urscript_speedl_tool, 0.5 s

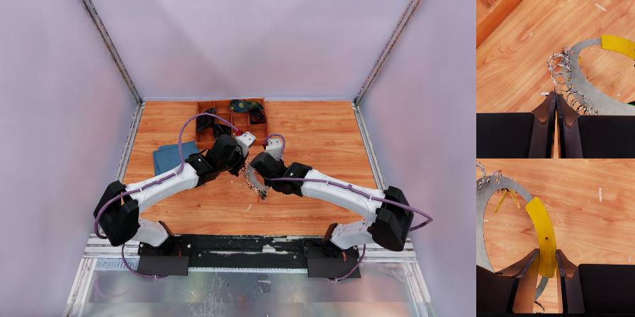R 112 802 403, -5 71 70, 99 -8 15, 18. L 7 788 443, 57 60 55, 71 -3 -70, 2. Camera 944, -1 86 51, 100 1 0

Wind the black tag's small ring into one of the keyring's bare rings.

speedl(in_tool([0.000, -0.002, 0.000, 0.01, -0.01, 0.00]), a=5) # right
rq_move(255) # right
speedl(in_tool([0.002, -0.002, 0.007, 0.00, 0.00, 0.00]), a=5) # left
rq_move(255) # left
